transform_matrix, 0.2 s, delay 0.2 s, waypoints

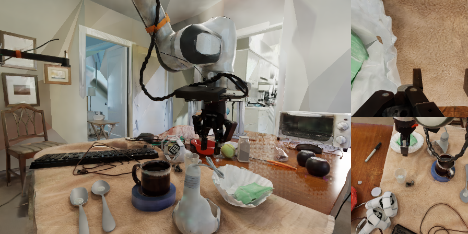R 566 -116 108, 1 6 -100, -1 100 6, 40. Camera 159 -415 242, 66 74 -9, 75 -66 2
matrix: -1.000 -0.006 0.015 0.566 -0.005 0.998 0.061 -0.116 -0.015 0.061 -0.998 0.108; gripper: 0.040

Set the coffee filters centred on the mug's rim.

matrix: -0.999 -0.032 0.011 0.566 -0.030 0.991 0.129 -0.154 -0.015 0.129 -0.992 0.112
